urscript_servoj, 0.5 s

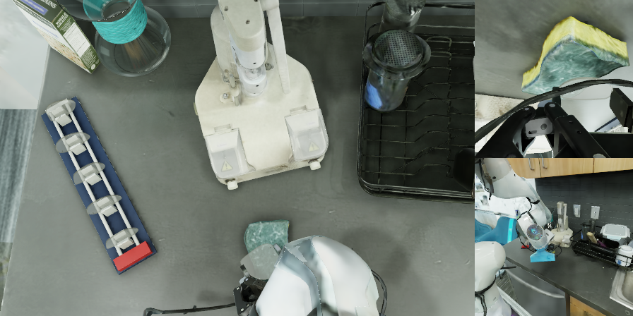R joints 49 -9 -48 -158 116 161 -146, 429 40 50, 54 39 -75, -56 83 3, 56. Camera 323 -10 888, 31 11 -95, 3 -99 -10
servoj([0.8527, -0.1491, -0.8346, -2.7609, 2.0212, 2.8098, -2.5558])
rq_move(95)

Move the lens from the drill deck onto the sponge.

servoj([0.8483, -0.0685, -0.8475, -2.7249, 2.0648, 2.7528, -2.5961])
rq_move(209)
